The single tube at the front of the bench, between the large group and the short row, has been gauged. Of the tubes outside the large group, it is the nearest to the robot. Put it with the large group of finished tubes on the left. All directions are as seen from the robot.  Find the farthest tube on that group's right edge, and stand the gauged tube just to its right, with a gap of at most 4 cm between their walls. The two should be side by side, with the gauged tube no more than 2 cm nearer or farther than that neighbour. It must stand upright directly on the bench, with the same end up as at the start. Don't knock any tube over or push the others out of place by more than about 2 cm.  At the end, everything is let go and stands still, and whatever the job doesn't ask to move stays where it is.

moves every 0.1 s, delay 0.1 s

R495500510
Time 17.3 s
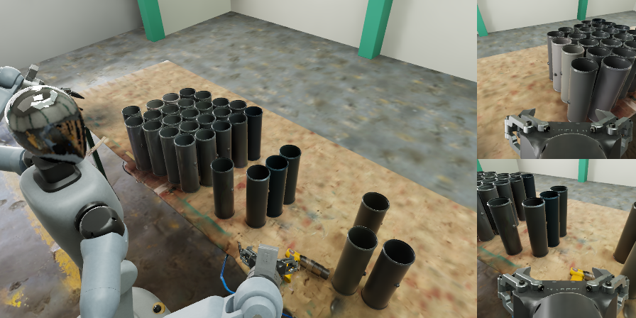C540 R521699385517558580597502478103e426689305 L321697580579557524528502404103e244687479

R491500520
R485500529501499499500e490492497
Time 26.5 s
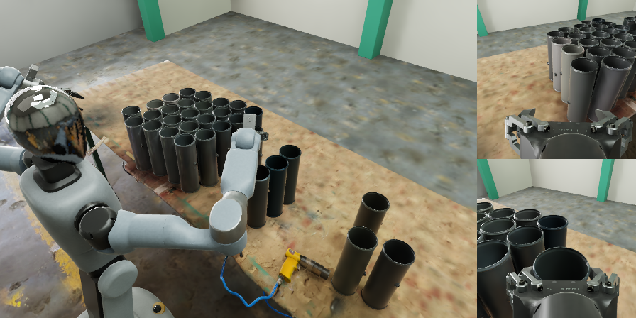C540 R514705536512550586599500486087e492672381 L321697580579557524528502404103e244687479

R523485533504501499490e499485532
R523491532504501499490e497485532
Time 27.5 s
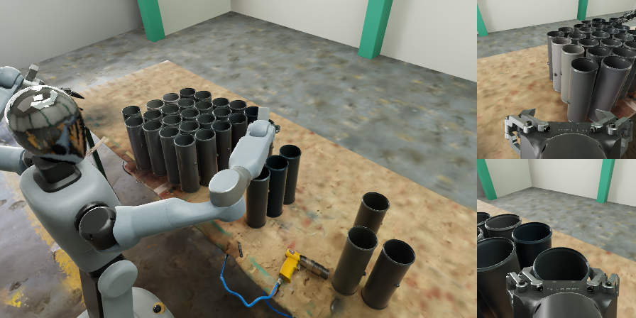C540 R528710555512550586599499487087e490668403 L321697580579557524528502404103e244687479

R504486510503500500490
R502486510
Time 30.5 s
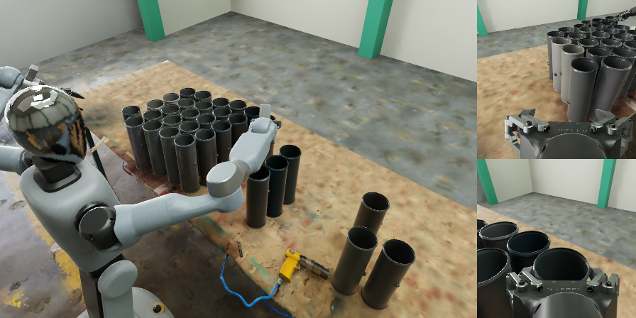C540 R529709561512546588599499487088e489666410 L321697580579557524528502404103e244687479

R499505499499500501515e499497501
R500511497498500501506
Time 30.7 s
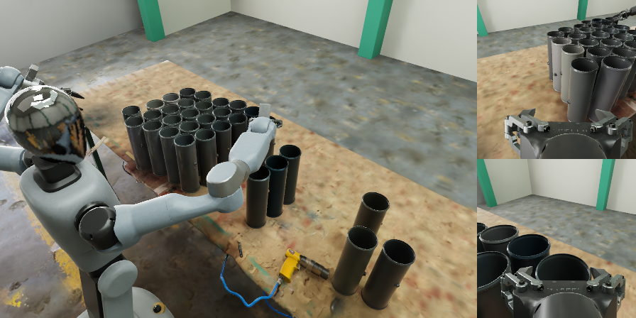C540 R529707562512545588599499487100e489666410 L321697580579557524528502404103e244687479

R501514496
R501514496
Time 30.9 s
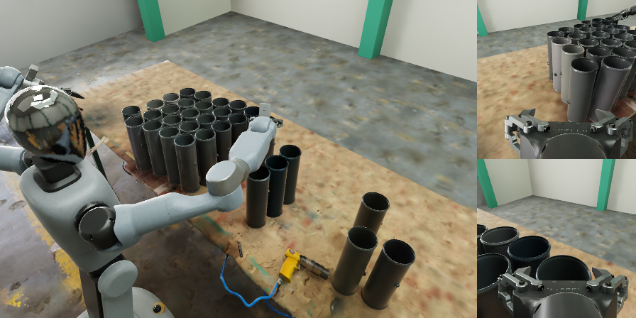C540 R529707562512545589599499487103e489665410 L321697580579557524528502404103e244687479

R500511497
R501507498
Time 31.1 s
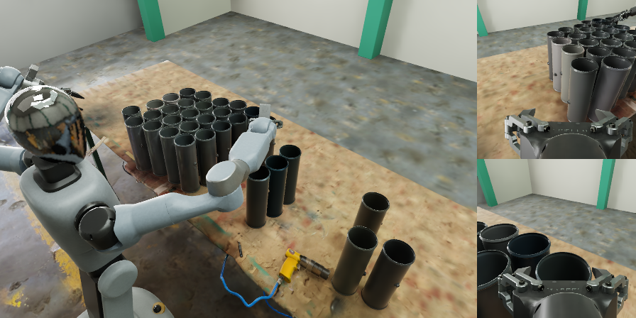C540 R529708561512546588599499487103e489666410 L321697580579557524528502404103e244687479

R500504499
R500503499
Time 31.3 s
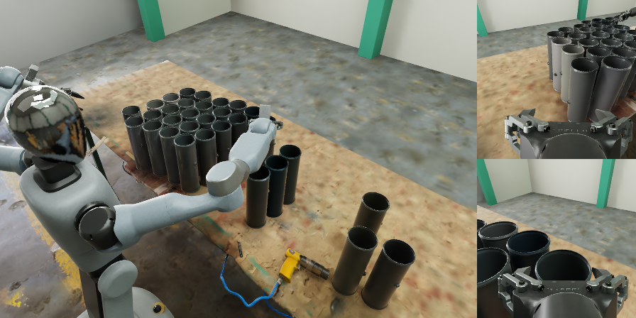C540 R529709561512546588599499487103e489666410 L321697580579557524528502404103e244687479

hold
hold
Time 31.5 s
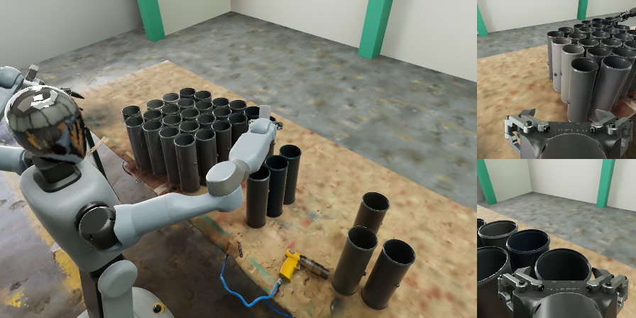C540 R529710561512547588599499487103e489666410 L321697580579557524528502404103e244687479

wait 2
R499494494
R498488487
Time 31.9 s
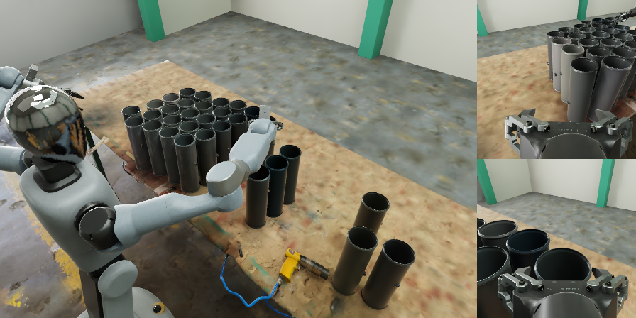C540 R529710560512547588599499487103e489666409 L321697580579557524528502404103e244687479

R497476476
R495469470
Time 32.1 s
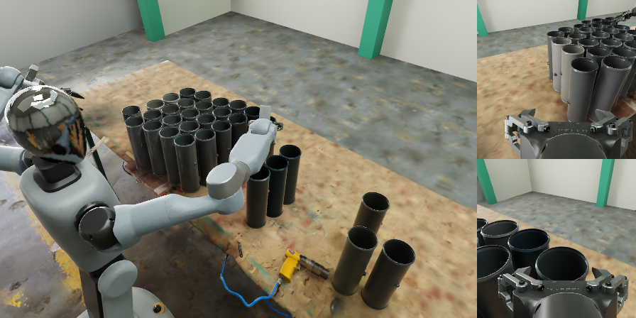C540 R529708557512547587599500487103e489664405 L321697580579557524528502404103e244687479

R493466466
R491468466
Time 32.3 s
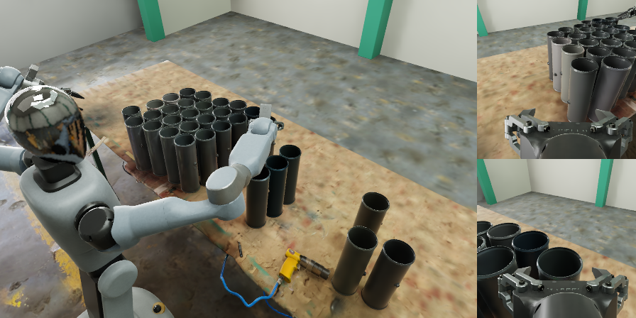C540 R529702550512547587599500486103e490662398 L321697580579557524528502404103e244687479

R492474473
R494480481e495485480
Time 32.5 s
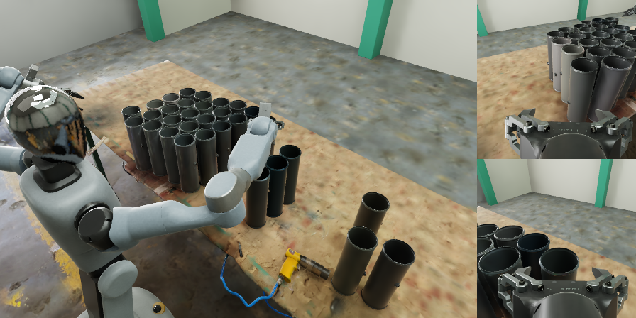C540 R528697543512547587599500486103e490660391 L321697580579557524528502404103e244687479

R495489492e496488491
R499495497
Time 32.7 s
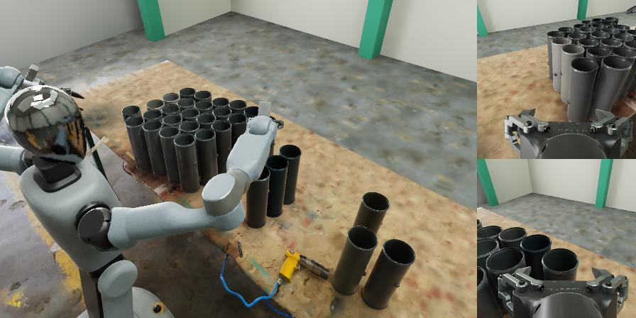C540 R526693540512547588599500487103e489658387 L321697580579557524528502404103e244687479

R499499500
hold
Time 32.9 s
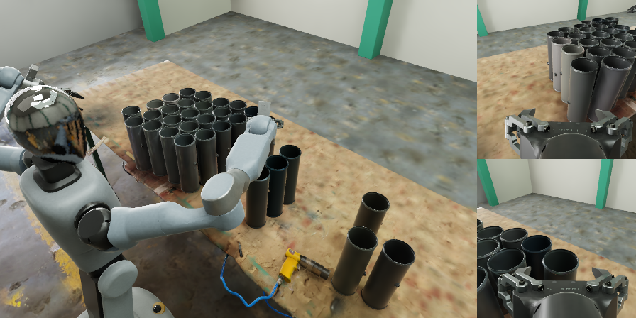C540 R526693539512547588599500487103e489657387 L321697580579557524528502404103e244687479

hold
hold
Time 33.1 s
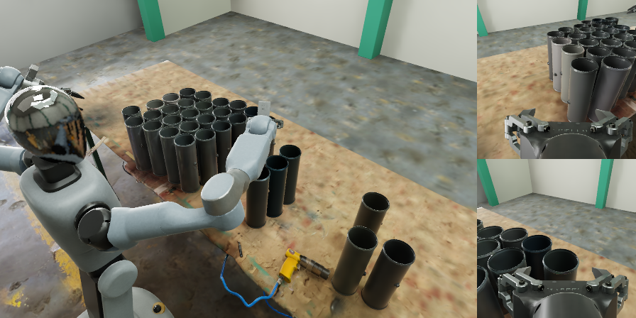C540 R526693539512547588599500487103e489657387 L321697580579557524528502404103e244687479

hold
hold
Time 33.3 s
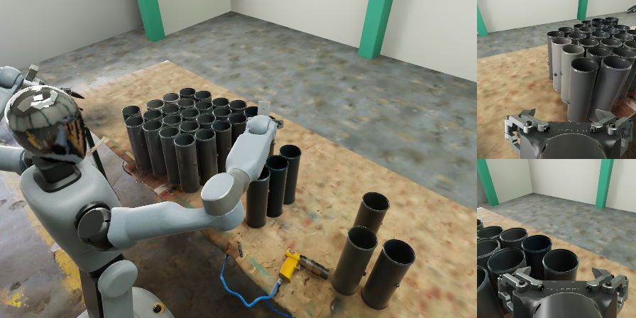C540 R526693539512547588599500487103e489657387 L321697580579557524528502404103e244687479

hold
hold
